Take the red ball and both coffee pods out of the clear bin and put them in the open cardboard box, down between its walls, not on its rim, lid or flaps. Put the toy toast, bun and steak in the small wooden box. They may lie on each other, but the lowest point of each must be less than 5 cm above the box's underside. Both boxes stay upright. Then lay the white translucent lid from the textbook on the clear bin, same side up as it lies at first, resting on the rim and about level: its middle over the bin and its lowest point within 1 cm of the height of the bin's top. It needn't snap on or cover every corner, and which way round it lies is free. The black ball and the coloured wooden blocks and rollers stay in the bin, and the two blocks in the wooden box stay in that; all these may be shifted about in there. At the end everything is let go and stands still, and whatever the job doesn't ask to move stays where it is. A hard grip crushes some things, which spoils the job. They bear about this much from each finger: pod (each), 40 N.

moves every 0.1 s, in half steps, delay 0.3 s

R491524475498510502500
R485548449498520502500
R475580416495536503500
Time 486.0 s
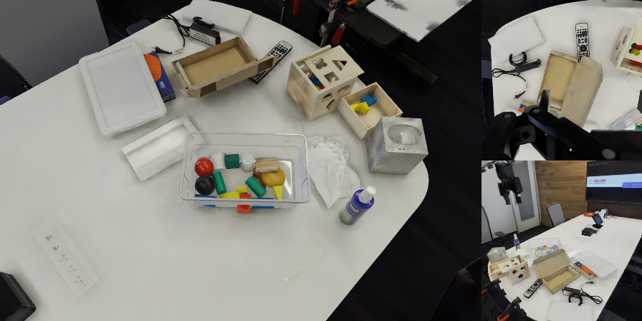C564 R536600463491599513569516429088e617526547

R471604393494550503500
R464618380492564503500
R459622373492572503500
R456620371489580505500
R454616370489586507500
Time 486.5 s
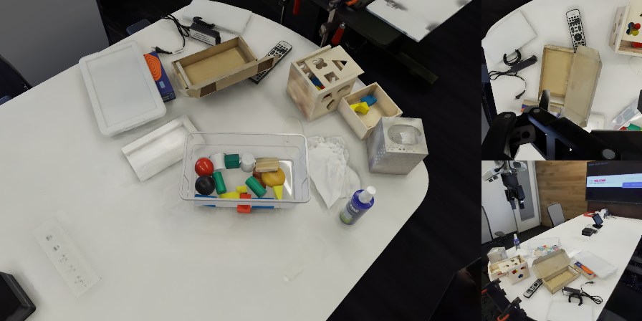C564 R533608454490599511558515420088e613525542

R452616370489592509500
R450616370489596509500
R450616368487598508500
R450616368487600508500
R452618366487602508500
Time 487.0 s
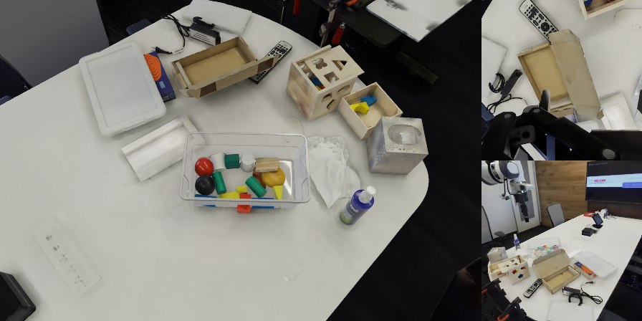C564 R527632429491599508506508401088e592525520

R455620362487602508500
R453620362486600510500
R450622364488598510500
R450618368488590510500
R449612372490584511500
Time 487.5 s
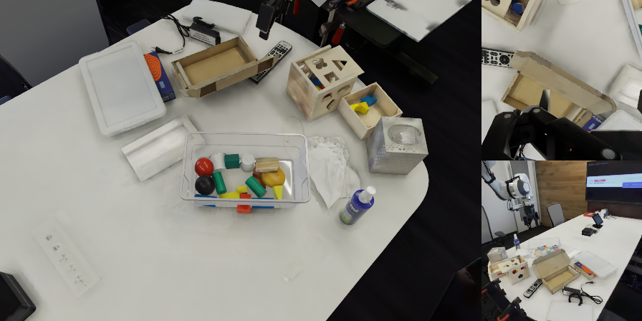C564 R520653406490599504445498416088e573536501

R452606382490574511500
R453600390492566511500
R457596401495558509500
R460592410495552507500
R467586421497544506500
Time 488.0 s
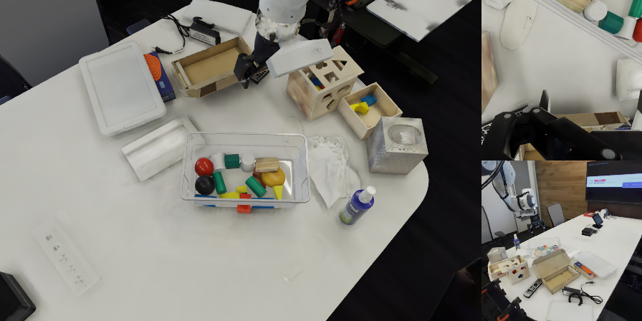C564 R514674384488599503410490457088e564555481

R472580427497538504500
R477574434500532502500e517628440
R480570441500526502500e520628446
R483562445500516502500
R487558448500510502500
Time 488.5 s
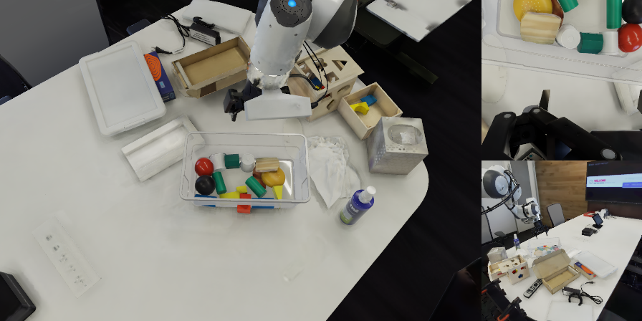C564 R508690369485599502402485484088e562576468

R491542464502508500500
R493526481502506500500
R495512491
R498504498
hold
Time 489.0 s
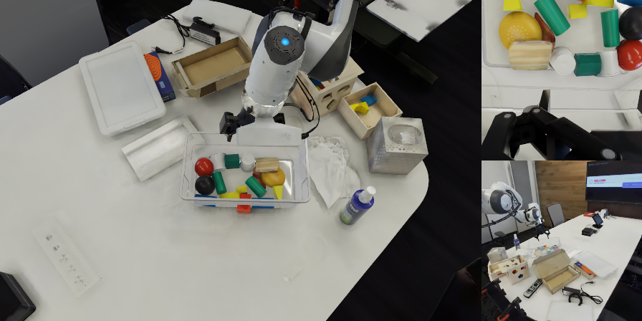C564 R506700361484599503402484491088e564593461

R503500505
R505502505
R504504503
R502504502
hold
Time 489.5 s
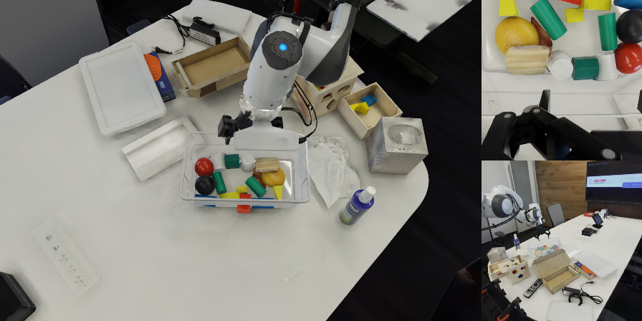C564 R505700360484599503402484493088e564597461

hold
hold
hold
hold
R509526505500498500490
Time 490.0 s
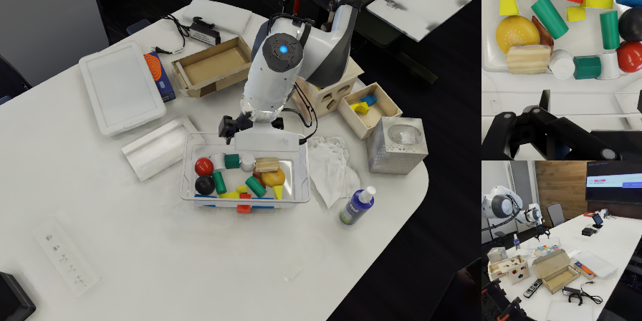C564 R505701360484599504402484493088e564599461

R517552508502496500490
R527576512502496500482
R533588513502494500490
R523588509499494504487
R511582506495494505500e521532491
R496572501493496507500e519532493
R486566496489496509500
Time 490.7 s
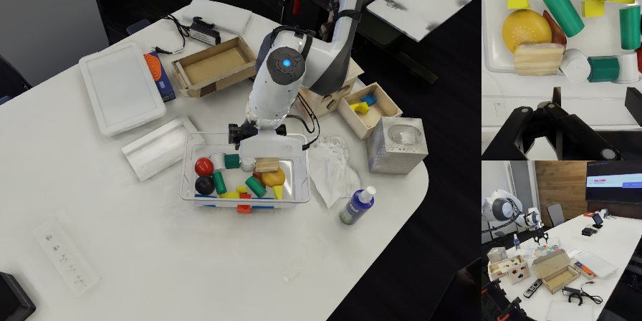C564 R509711362485599506401486492068e565602460

R485556494489494507500
R484548496489494505500
R486540496489494505500
R489534494489496505500
R493522495492496503500e508512497
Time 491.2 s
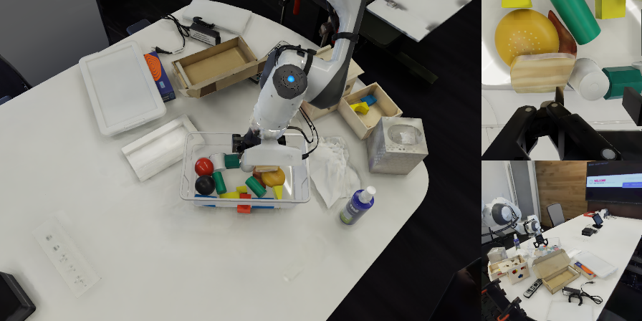C564 R509724363481598503402481492063e568609459

R497512495e508508497
R499504496
R501502494498494500500
R501502496498492500500
R498502498498492500500
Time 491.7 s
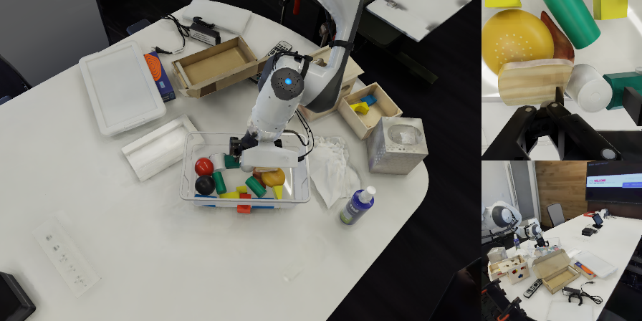C564 R507729363479598499402479494063e568613459

R498502498498494500460
R500504502500496500460
R501504504500498500460
R501502504500500500460
R501502504500500500460
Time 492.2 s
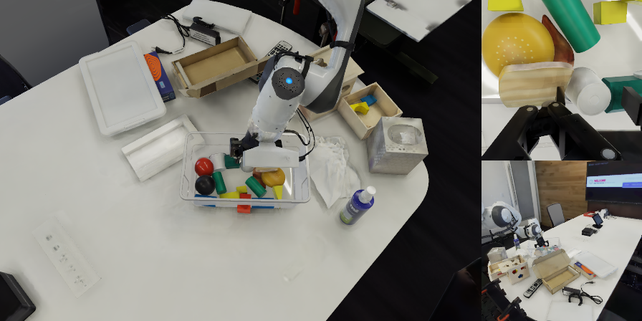C564 R507729362479598498403479492057e569613459

R503504506502500498460
R503502506502500498460
R503502506502500498460
R503502506
R503502506
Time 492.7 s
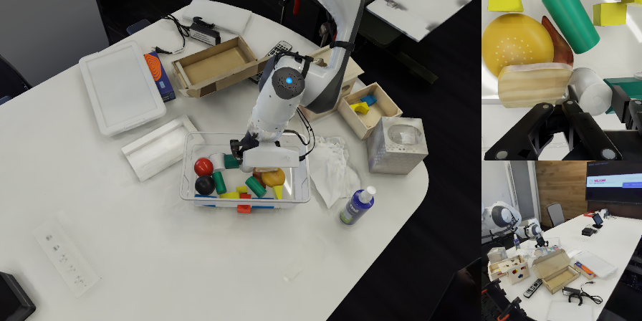C564 R507729361479598497403479491040e569612459

R503502506
R503502506
R503502506
R503502506
R503502506
R503502506
R503502506
R503502506
R503502506
R503502506
R503480506
R503458505
R503424505
R504394501
R504354501e527368496
R503328505500496498490e532350500
R504310517502494498490
R506304529505492497490
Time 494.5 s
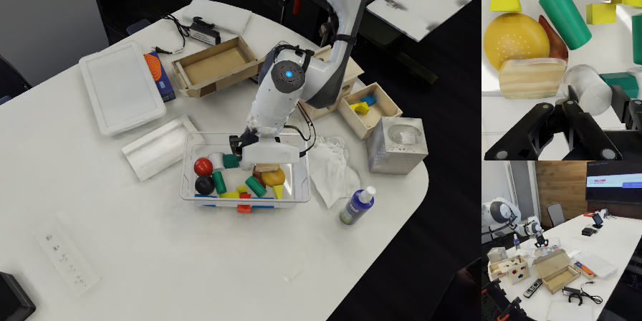C564 R507722361479598497403479491040e569605459

R504306547507490495490
R502308559507490493490
R491318580505488493490
R482326596505486495490
R468356627505486495490
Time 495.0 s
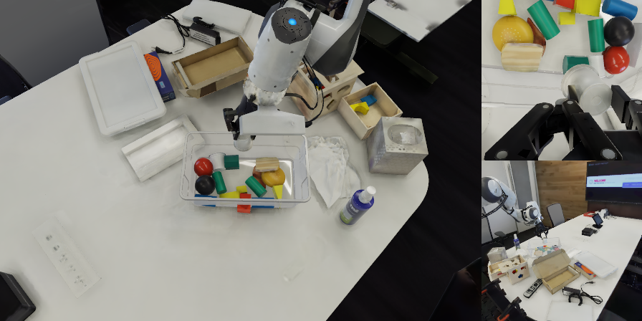C564 R504691362479598495403479486040e573582461

R458380652505484495490
R450424669503484494490
R443456674503482494490
R442488668501482496490
R441508659498480498490
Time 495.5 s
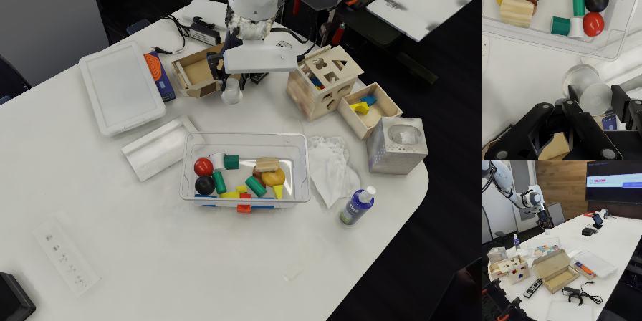C564 R496665381483598496404482478040e573558473

R443520649498480500490
R444526642496480499490
R443538629496482497490
R443548621494482497490
R445570603494484499490
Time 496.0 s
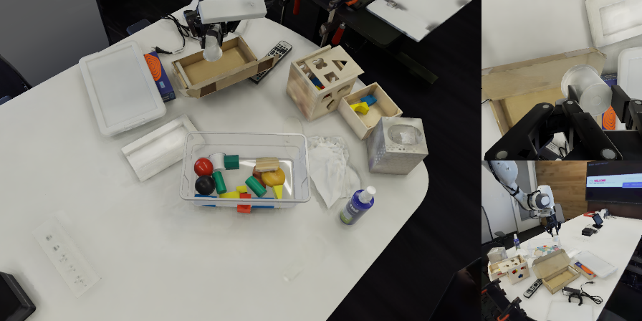C564 R483668414486599498406486468040e568547486

R447590590494484499490
R453616560496484499490
R457638536496484499490
R465644507496488501490
R467642487496490501490
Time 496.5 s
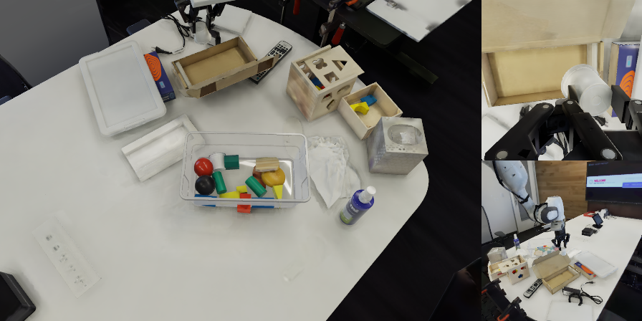C564 R474683442489599497409489459040e559547492

R468622471496492501490
R465604461496492501490
R463588459491494507490
R461578458488496512490
R465566463486498514490
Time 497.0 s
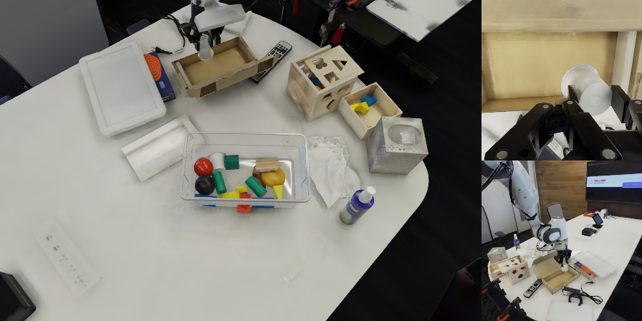C564 R474708450491600497412491454040e548559489

R467558465486498512490
R469546465486498510490
R469538465486498510490
R469522465489500509490
R471510466491500505490
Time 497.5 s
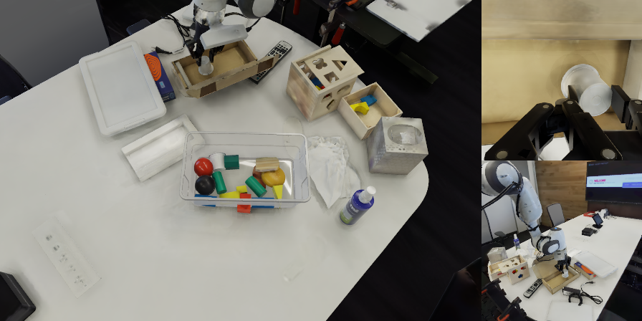C564 R473724449486599494413484453040e543572486

R471500466494500503490
R471494466494500503490
R472496466494500501514
R476498468494500501510
R480500473494500501510
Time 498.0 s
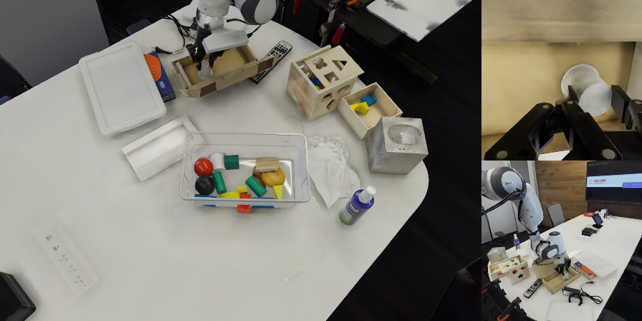C564 R472728449482598491414480453040e540576485

R486502484496500499505
R491502493
hold
hold
R506500501
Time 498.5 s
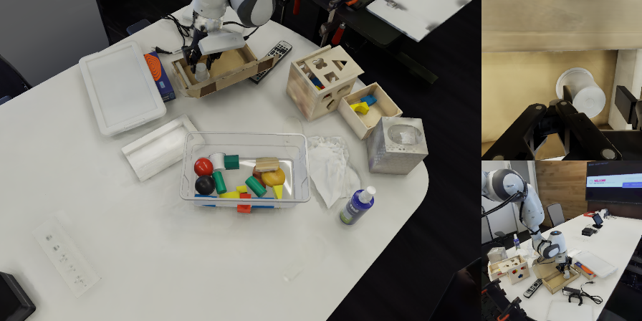C564 R469728445481597488414478454050e540577486

R506498501
R504498501
R504496503
R502496502
R502496502
